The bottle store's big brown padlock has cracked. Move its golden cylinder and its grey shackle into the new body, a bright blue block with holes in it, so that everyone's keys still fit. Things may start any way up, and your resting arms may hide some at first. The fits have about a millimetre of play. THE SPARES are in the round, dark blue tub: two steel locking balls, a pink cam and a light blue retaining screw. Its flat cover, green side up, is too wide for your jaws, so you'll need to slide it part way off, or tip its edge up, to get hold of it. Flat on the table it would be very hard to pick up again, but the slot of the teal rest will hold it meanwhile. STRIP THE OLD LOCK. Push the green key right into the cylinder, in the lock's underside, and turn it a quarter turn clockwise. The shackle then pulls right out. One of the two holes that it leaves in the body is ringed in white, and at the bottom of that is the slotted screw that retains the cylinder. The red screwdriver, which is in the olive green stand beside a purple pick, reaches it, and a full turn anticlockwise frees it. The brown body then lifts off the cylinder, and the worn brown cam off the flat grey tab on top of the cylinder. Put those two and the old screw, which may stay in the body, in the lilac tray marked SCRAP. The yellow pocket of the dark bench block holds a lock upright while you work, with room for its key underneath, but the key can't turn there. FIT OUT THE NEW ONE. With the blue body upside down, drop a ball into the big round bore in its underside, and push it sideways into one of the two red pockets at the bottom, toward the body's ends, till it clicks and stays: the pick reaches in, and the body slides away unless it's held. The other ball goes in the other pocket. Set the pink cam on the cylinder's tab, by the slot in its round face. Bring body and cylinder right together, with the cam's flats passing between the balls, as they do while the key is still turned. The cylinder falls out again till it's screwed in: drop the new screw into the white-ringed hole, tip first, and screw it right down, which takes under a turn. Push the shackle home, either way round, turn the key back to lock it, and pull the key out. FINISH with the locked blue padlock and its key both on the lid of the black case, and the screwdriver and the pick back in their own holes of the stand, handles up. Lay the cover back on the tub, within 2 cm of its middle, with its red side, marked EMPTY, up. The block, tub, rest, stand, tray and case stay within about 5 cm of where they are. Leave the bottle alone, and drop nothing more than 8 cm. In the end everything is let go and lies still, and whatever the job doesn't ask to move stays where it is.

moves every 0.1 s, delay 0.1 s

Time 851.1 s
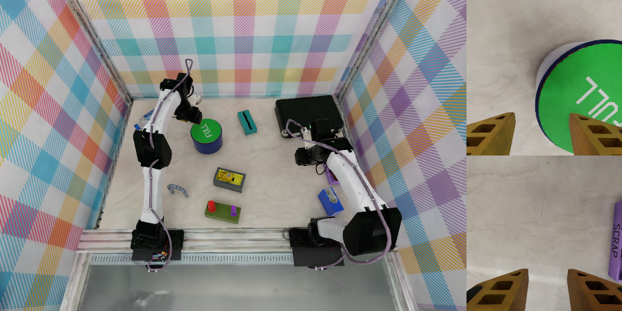C560 R564703365494593535599500516031 L452714416513598515595493469044

R503500497 L505506499
R502500498 L502504499
hold
L500495500
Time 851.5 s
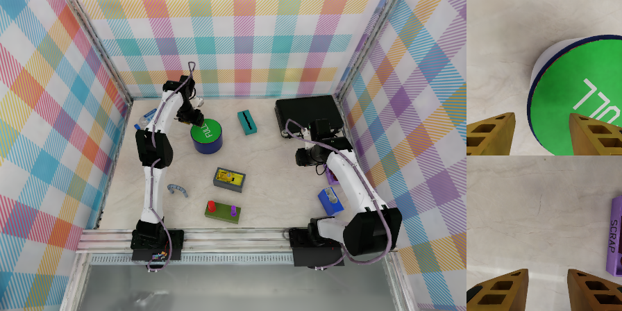C560 R565703365496594534599499514031 L454717416514598512594491467044

L499495500
L499495501
L499495501
L499496501
